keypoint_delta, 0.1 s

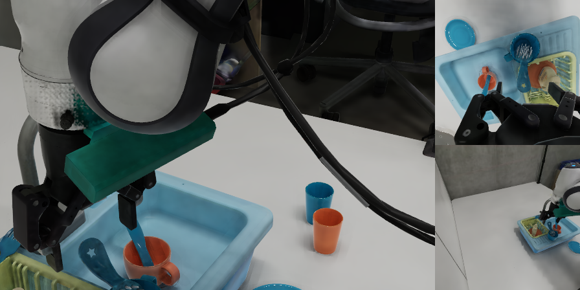R -127 470 551, -2 100 4, -71 1 -70, 88. Camera 645, 0 53 85, 100 0 0

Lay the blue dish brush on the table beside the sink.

R498510503491502498496499505
